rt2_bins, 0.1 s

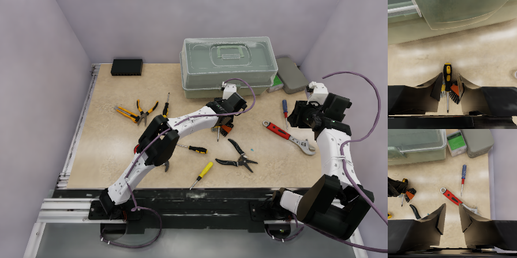R 326 -391 161, 77 6 -64, 1 -100 -7, 34. L 416 -122 42, 72 -9 -69, -12 -99 1, 39. Camera -109 12 864, 48 0 -88, 0 -100 0

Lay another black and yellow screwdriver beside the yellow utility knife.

0 128 128 128 128 128 128 159 129 128 125 128 128 128 144
